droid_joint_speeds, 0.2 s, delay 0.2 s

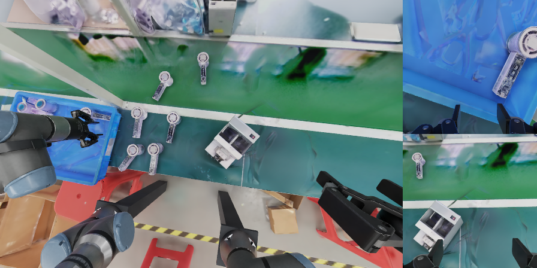R joints -71 -54 -112 -77 82 16, 379 -352 418, 47 1 -88, 1 -100 0, 88. L joints -64 -81 -134 -43 93 -88, 415 368 117, 15 14 -98, 91 38 19, 51. Camera 387 -126 654, 13 8 -99, 15 -99 -7

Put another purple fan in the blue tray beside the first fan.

[0.00, 0.00, 0.00, 0.00, 0.00, 0.00, 0.00, -0.16, 0.23, -0.16, -0.27, -0.05, -0.84, 0.42]
